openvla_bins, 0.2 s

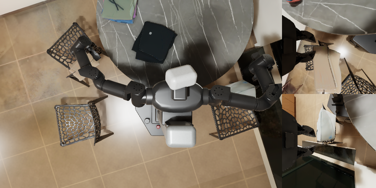R 879 -109 1866, 23 33 92, 91 -40 -9, 37. L -391 -358 1977, -2 -5 100, -76 64 2, 38. Camera 2004, -2 2 -100

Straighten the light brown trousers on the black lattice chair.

128 128 128 128 128 128 104 129 129 130 128 129 127 104
